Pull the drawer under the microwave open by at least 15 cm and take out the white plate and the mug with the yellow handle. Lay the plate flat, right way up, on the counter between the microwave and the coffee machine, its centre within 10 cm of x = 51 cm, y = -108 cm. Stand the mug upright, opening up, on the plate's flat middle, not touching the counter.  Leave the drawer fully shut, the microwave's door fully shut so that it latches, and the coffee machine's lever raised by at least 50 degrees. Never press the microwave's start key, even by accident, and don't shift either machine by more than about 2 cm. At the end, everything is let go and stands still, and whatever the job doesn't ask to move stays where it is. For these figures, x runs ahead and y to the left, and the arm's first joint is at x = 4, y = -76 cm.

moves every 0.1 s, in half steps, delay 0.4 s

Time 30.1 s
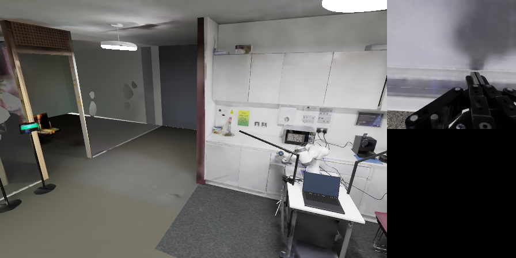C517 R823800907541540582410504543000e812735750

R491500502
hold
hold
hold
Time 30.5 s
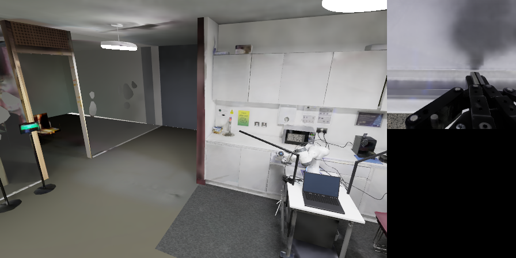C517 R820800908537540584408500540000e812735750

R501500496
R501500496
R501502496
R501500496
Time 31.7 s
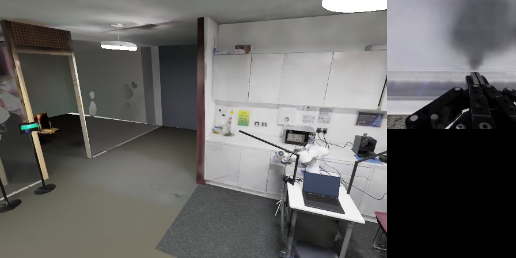C517 R819800908536541584408501539000e811734751

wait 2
R507496519
R514494536
R518496545
R519500547
R512504537
R502508528
R494512519
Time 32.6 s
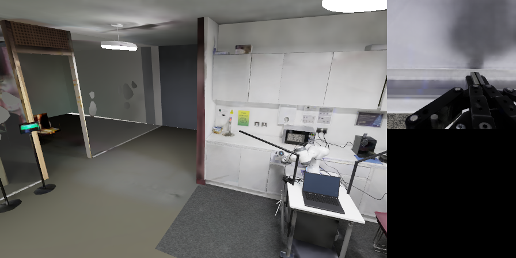C517 R820799910535540584408501538000e810734753

R492514514
R492514512
R495516511
R495518511
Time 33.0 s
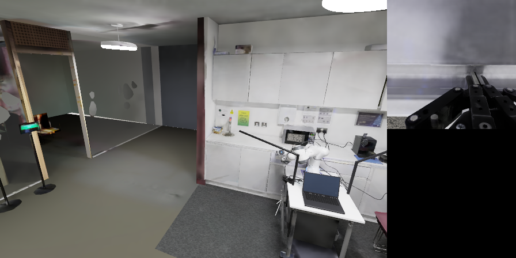C517 R823798915536540584408501539000e806733759

R497520511
R497522511
R497524511
R497524511
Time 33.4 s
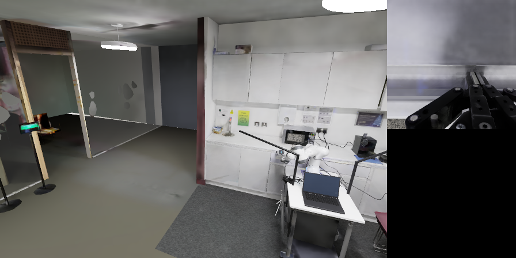C517 R823799916536540584408500539000e806733760

R497524510
R495524509
R497526510
R497528510
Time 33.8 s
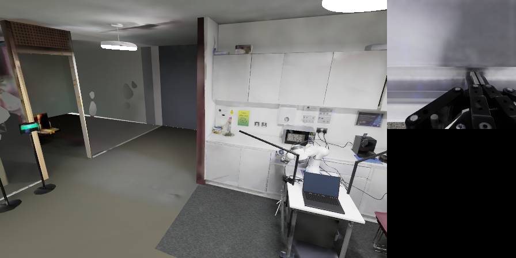C517 R824799917536541584408500539000e805733761

R497532510
R496536505
R495542503
R490544491495500503500
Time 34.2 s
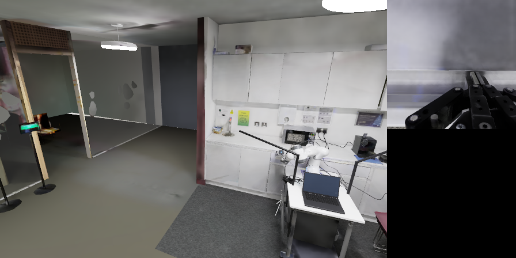C517 R824801917536541584408501539000e805733762

R484546478488500505500
R479548465481500509500
R473550450472500510500
R462548424459500517500
R452546402448502520500
R444544381441502524500
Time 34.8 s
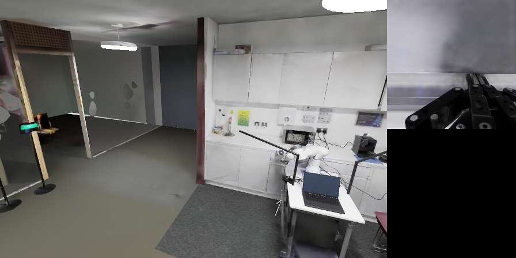C517 R824801917536541584408501539000e804732763

R438542367436502525500
R434540357434500526500e587288530
R436538351432500524500e599302534
R440538353437500521500
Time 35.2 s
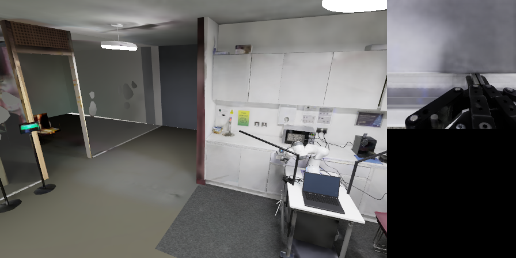C517 R822802913533551579408500539000e806720764

R443536356444500519500
R444534364452498515500
R452530375459498511500
R500500500500500500500
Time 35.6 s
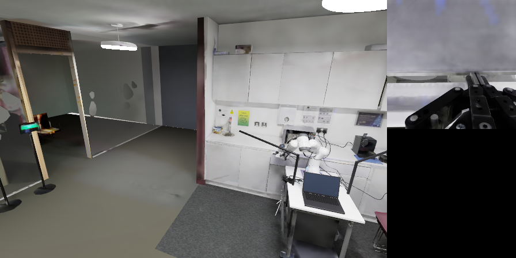C517 R815802900527571565408499539001e814697766

R500500500500500500500
R505500510
R506502508
R506502508
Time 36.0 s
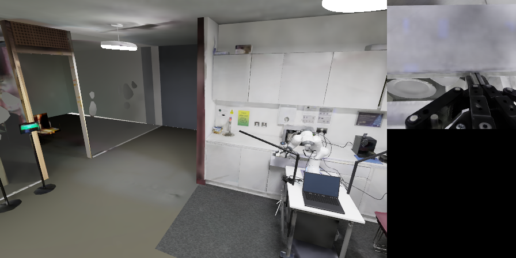C517 R810802890520581554408497539001e822685767

R506502508
R505506506
R503510503
R496516478494502498500
R488522455488502498500
R484528435479502500500
R479528423477502501500
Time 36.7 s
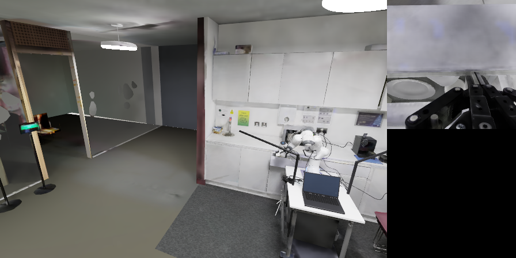C517 R810802889520582554408497538001e823684768

R478532414473502500500
R475532409472502502500
R475530409474502503500
R476530413474502503500
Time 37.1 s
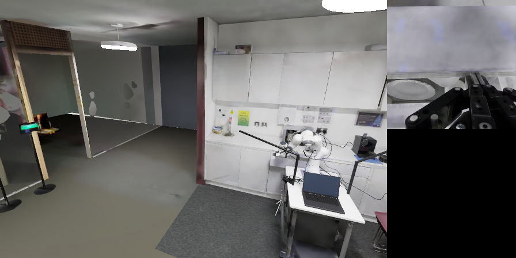C517 R809802888520582554408497538001e824683767

R480530421477502501500
R481530425479504502500
R482530428479504500500
R482530428479504500500
